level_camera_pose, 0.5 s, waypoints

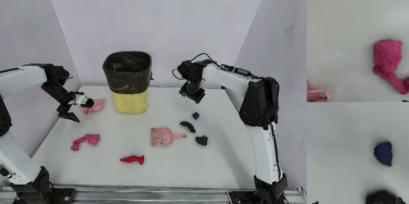R 214 501 616, 15 91 38, 78 13 -61, 69. L -330 499 493, 36 93 10, -15 17 -97, 84. Camera 655, 1 65 76, 100 -2 0
R554625404515591538578513439069 L417625373536593510485517403084

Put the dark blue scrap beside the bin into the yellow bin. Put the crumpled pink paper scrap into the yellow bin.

R560634399522594526577500436068 L415632365534594495482501402085
